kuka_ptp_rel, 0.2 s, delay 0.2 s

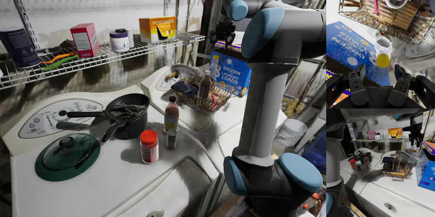R joints -219 -68 64 -100 -93 191, 622 -354 289, 16 -19 -97, 77 64 0, 56. Camera 16 514 561, 65 -49 -59, -59 -81 2

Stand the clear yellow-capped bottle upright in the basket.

GRIP(55.6)
